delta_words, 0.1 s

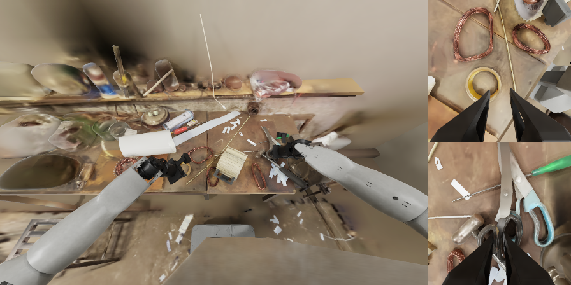R 333 690 362, -13 92 37, 99 14 1, 18. L -164 660 238, 35 91 23, 55 0 -84, 37. Base. Camera 726, -1 84 54, 100 1 0

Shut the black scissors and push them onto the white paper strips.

R left 3 up 13 near 7 tipnear 1 close 18 L right 0 close 1 B500500500
